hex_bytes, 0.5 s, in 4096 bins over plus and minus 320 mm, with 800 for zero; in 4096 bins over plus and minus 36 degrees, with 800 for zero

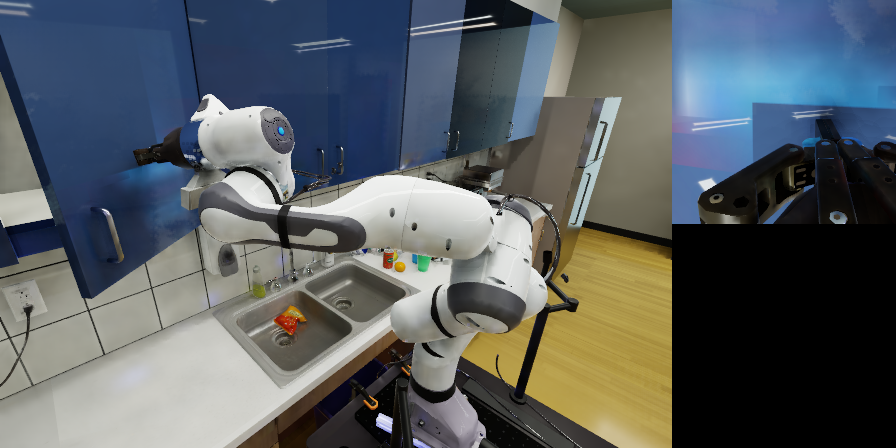R -386 118 650, -88 19 44, -45 2 -90, 0. Camera 907, 0 38 93, 100 0 0

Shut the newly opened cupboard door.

7AA7E7A418637B080EFFE
